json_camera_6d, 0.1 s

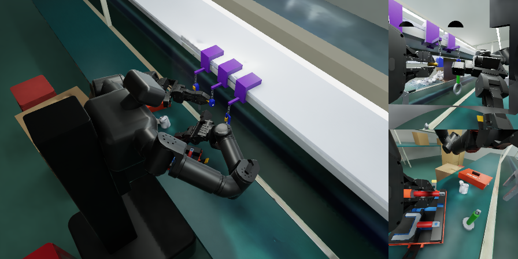R -90 56 1503, -61 19 77, 69 61 39, 18. L 65 -151 1455, 96 21 -18, 0 65 76, 13. Camera 1292, -1 -65 -76
{"right": {"position": [-0.090, 0.056, 1.503], "rotation": [0.391, -0.771, 0.502, 0.693, 0.606, 0.391], "gripper": 0.018}, "left": {"position": [0.065, -0.151, 1.455], "rotation": [-0.281, 0.729, -0.625, -0.002, 0.650, 0.760], "gripper": 0.013}}

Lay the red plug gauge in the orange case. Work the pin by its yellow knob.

{"right": {"position": [-0.097, 0.077, 1.520], "rotation": [0.379, -0.738, 0.558, 0.670, 0.635, 0.385], "gripper": 0.000}, "left": {"position": [0.065, -0.151, 1.455], "rotation": [-0.280, 0.729, -0.625, -0.003, 0.650, 0.760], "gripper": 0.000}}
